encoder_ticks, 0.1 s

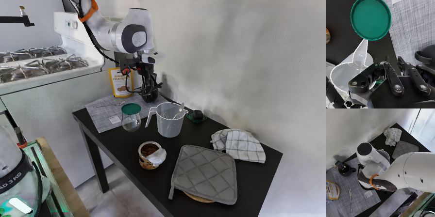R joints -3 9 11 -134 -7 149 44, 533 75 148, 10 0 -100, 52 86 5, 26. Camera 104 -442 507, 60 58 -54, 71 -70 3
2010,2156,2177,518,1973,3738,2548,26

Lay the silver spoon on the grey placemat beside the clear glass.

1989,2108,2159,461,1949,3801,2514,26
